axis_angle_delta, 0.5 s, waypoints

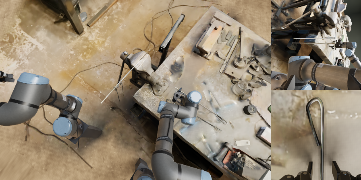R 569 -263 22, 0 -1 -100, 100 3 0, 37. L 91 613 390, 48 -72 -50, 23 -45 86, 88. Camera 195 -110 1311, 22 15 -96, 56 -83 0

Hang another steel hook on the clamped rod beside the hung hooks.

right position: 0.0 0.0 -0.8; rotation: 0.40 0.06 -0.91 0.2; gripper: 3.6
left position: 0.1 0.0 0.0; rotation: -0.16 -0.83 -0.54 0.3
